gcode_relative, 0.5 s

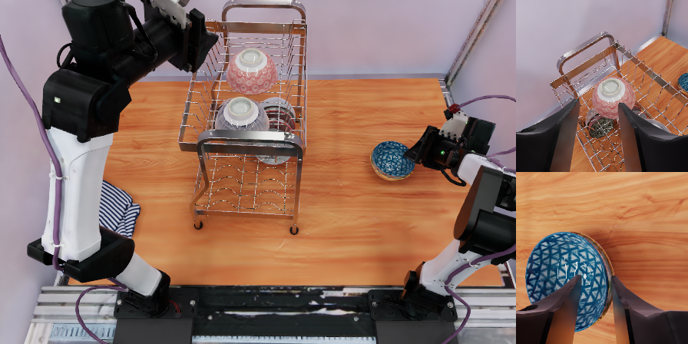R 388 -366 81, 74 26 -62, 0 -92 -39, 29. L 325 139 554, 81 -57 -12, -59 -78 -21, 42. Camera -189 30 962, 51 3 -86, 1 -100 -3

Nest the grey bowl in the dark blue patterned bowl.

T1 G91 G1 X-6.7 Y2.0 Z35.5 A0.0 B0.0 C0.0 S29.9
T2 G91 G1 X0.0 Y0.0 Z0.0 A0.0 B0.0 C0.0 S41.8
